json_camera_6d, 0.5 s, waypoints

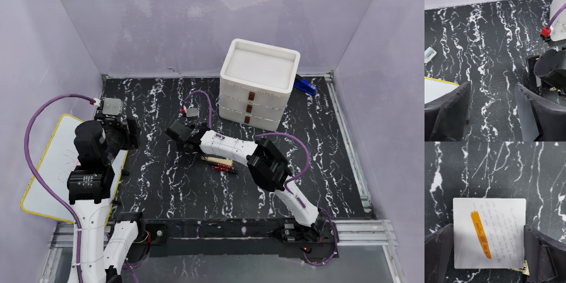R -75 2 1065, -2 -23 97, 99 -12 0, 77. L -250 -44 780, 13 -66 74, 99 12 -7, 54. Camera 975, -1 -50 -87
{"right": {"position": [-0.075, 0.002, 1.065], "rotation": [-0.118, -0.965, -0.234, 0.993, -0.121, -0.004], "gripper": 0.077}, "left": {"position": [-0.250, -0.044, 0.780], "rotation": [0.038, -0.741, -0.671, 0.991, 0.116, -0.073], "gripper": 0.054}}

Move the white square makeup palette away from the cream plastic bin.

{"right": {"position": [-0.126, 0.033, 1.066], "rotation": [-0.186, -0.946, -0.266, 0.973, -0.215, 0.082], "gripper": 0.062}, "left": {"position": [-0.250, -0.043, 0.780], "rotation": [0.038, -0.741, -0.670, 0.991, 0.116, -0.073], "gripper": 0.054}}
